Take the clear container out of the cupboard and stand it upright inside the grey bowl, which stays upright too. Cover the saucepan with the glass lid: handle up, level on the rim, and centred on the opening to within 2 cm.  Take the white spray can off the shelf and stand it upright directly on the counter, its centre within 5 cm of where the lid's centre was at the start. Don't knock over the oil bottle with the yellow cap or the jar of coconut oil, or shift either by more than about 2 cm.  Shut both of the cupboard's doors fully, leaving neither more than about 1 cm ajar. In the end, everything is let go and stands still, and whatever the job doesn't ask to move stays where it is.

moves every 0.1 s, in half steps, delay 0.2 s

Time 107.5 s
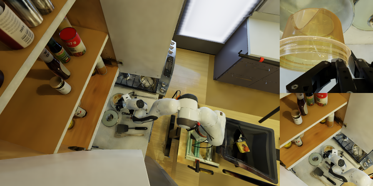C569 R437799337433571520471500404013e568698296

R498504504
hold
hold
hold
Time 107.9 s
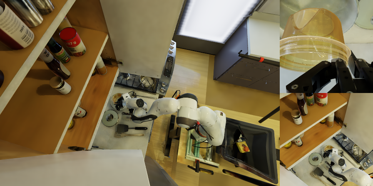C569 R436799338433571520471500404013e568699297

hold
hold
hold
hold
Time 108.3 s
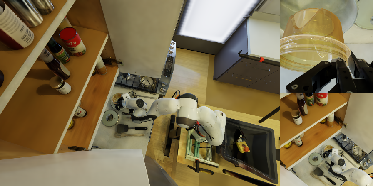C569 R436799338433571520471500404013e568699297

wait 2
R499520508500502500490
R497540515
R495562517
R493574516501504502490
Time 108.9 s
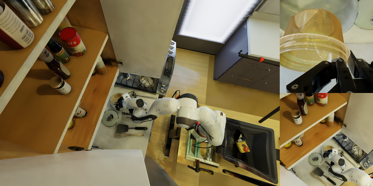C569 R436800338433571520471500404012e568700298

R490572513
R489550509
R488540507
R489530506
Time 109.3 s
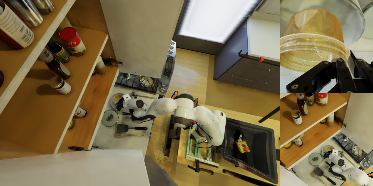C569 R437809340434572520470499405012e565705299

R491526505
R493524504
R493522504
R493516504
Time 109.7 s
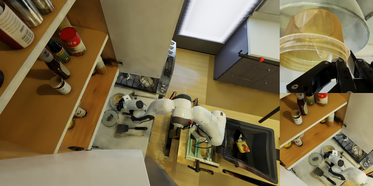C569 R436815340434572521470499405012e563709300

R493514504
R494514502
R494518502
R494516502
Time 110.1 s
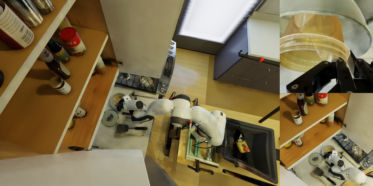C569 R436817340434572521469499405012e562711300

R494512502
R493506501
R494504499
R497504500
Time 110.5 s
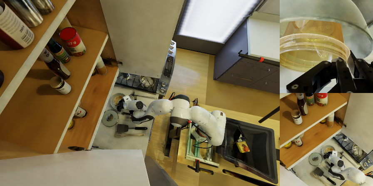C569 R436819340433572521469499405012e562713300

R497504500
R497504500
hold
hold
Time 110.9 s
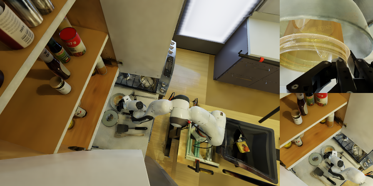C569 R436819340433571521470500405012e561713300

hold
hold
R503502500499500498519
R503502500499500498519
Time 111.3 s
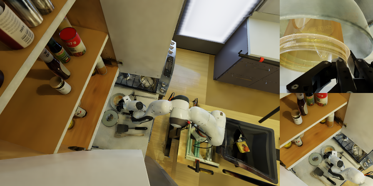C569 R435819340433571522470500405012e561714300

R503502500499500498519
R503500500500500500511
R500496500
R500494500
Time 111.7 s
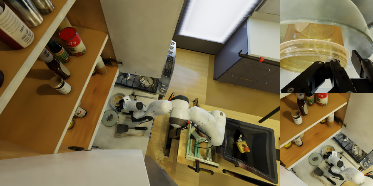C569 R436820340433571522469500405030e561714300

R500492500
R500494500
R500494500
R500496500
R502496499
hold
R512480496
R525462493
R543432483
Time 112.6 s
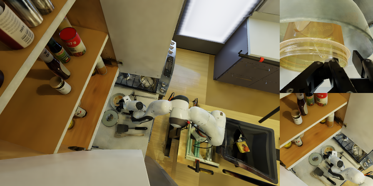C569 R435820340433571522469500405031e561713300

R563408472
R554400433498494494500
R539402396497488490500
R510432360496492488506
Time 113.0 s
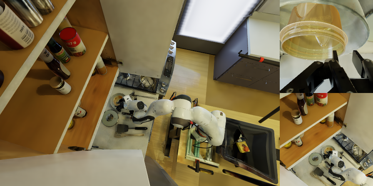C569 R437811339431569522470500405031e563707298

R488462342496500488506
R485492371497518490515
R487512402498532494510
R488522435497542497517
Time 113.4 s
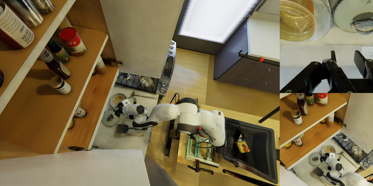C569 R436799322432571519473500404039e567698286

R483526454500546500510
R477530465501548502519
R468530467504548502511
R462530463505546503518
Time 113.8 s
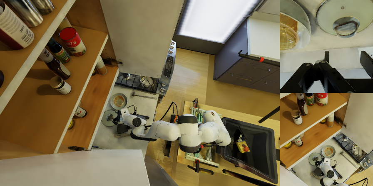C569 R435800309439573531454499411057e566701261

R461528462507544505510
R463528468507538505514
R469530474505532503507
R475528485504524502509
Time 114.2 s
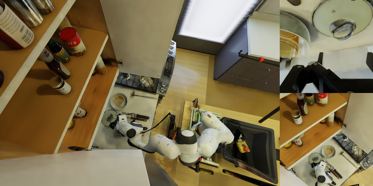C569 R433801303447572545435500424076e566713242

R478526492501520502500
R485522497500514500500
R489520499499508498500
R494518499
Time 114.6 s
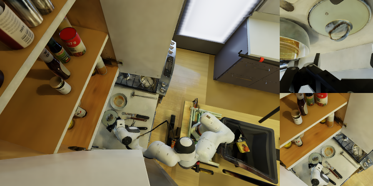C569 R430803300452570553426500433085e566722235

R496518498
R499518498
R497518497
R497516497
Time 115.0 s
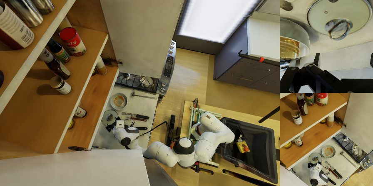C569 R429803300453569554425500434085e566725235

R497512500
R497506503
R498502504
hold
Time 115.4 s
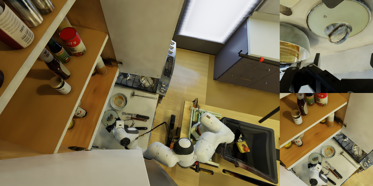C569 R429805299454570554424500435085e565726235

hold
hold
R502500496
R502500496
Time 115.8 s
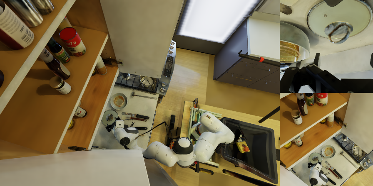C569 R429805300454570554424500435085e565727235

R503500497
R503500497
R503500497
R503500497
R503500497
R503500497
R503500497
R503500497
R503500497
hold
R495512507
R488524517
R473546533
R460560546
R457554545
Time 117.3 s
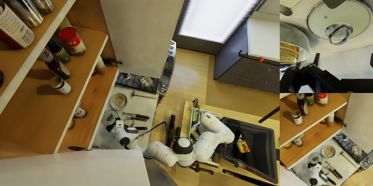C569 R429807300454571553424500435085e564727236

R453554546
R454552538
R456548531
R464540522
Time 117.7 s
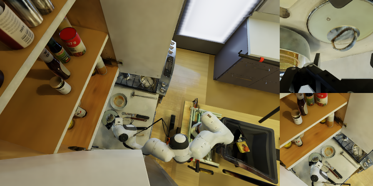C569 R426813306455572553424500435085e560732242

R467536519
R470532517
R471530516
R474530516
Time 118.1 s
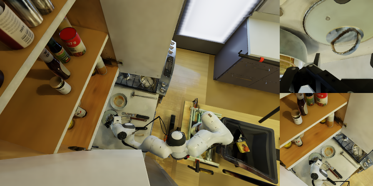C569 R422817309455572553424500435085e558736246

R479530515
R479530515
R480530514
R480530514
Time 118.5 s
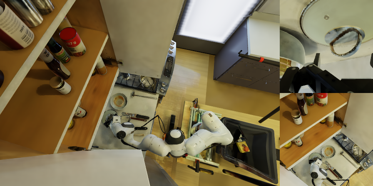C569 R420819311454572553425500434085e557739249

R483526511
R486524509
R488520507
R489518506
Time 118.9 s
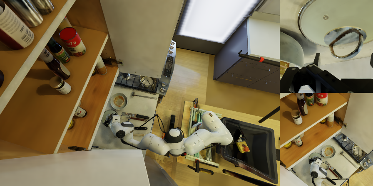C569 R419821312454572553425500434085e556741251

R492518506
R492516506
R495512507
R495506504
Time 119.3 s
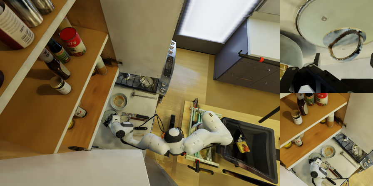C569 R418822312454572553424500435085e555743252

hold
R498494501
R500492500
R501494502
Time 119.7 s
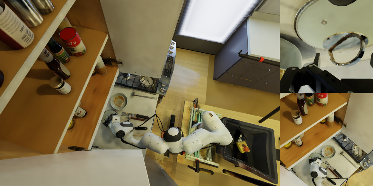C569 R418824313454571553424500435085e555745253

R503494500
R504494502
R503496500
R503498500
R504498499
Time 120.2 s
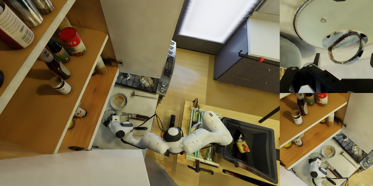C569 R417824313454571553424500435085e555745253

R504498499
R504498499
R504498499
R504498499
R504498499
R504498499
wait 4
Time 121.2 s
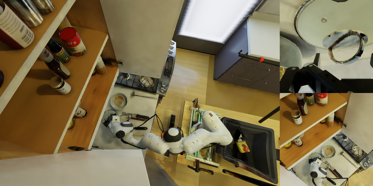C569 R418823313454571554424500435085e555744253

hold
R498502501500500500460
R497502500500500500460
R497502500500500500460
